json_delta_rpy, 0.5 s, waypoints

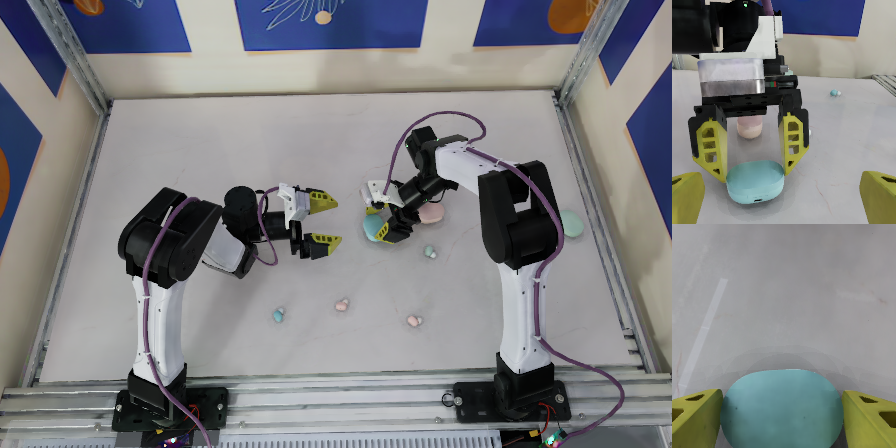R 360 -81 36, -18 68 -71, 97 24 -2, 59. L 327 4 105, 7 -100 -3, -100 -7 4, 76. Camera -179 -1 959, 51 0 -86, -2 -100 -2

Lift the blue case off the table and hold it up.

{"right": {"position": {"x": 0.5, "y": -0.3, "z": -4.9}, "rotation": {"roll": -0.1, "pitch": -0.1, "yaw": 0.1}, "grip": 0.59}, "left": {"position": {"x": 2.0, "y": 1.2, "z": 0.3}, "rotation": {"roll": 0.0, "pitch": -0.1, "yaw": 0.6}}}
